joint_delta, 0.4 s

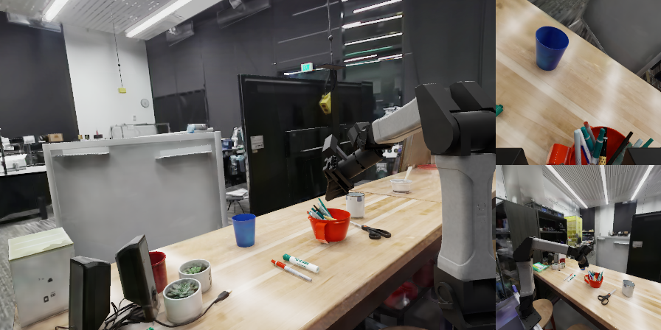R joints -37 93 77 -31 -40 -58, 390 -189 167, 81 20 -55, 44 -83 34, 27. Camera -85 522 381, 77 -63 -12, -64 -76 -7

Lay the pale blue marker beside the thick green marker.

R491541497535457461501
